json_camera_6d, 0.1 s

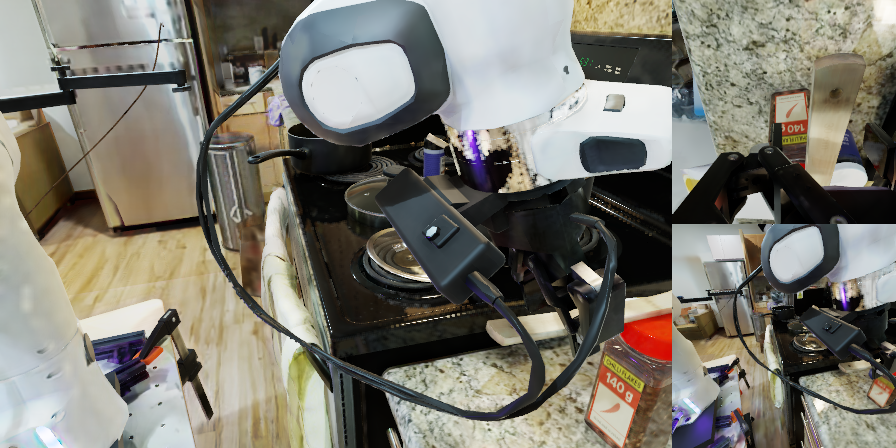R 199 88 387, 40 79 47, -19 -43 88, 62. Camera 416, -7 -90 -44
{"arm": {"position": [0.199, 0.088, 0.387], "rotation": [-0.898, 0.439, 0.016, -0.192, -0.425, 0.884], "gripper": 0.062}}

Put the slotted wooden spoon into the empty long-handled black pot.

{"arm": {"position": [0.199, 0.088, 0.387], "rotation": [-0.897, 0.442, 0.013, -0.196, -0.423, 0.885], "gripper": 0.022}}
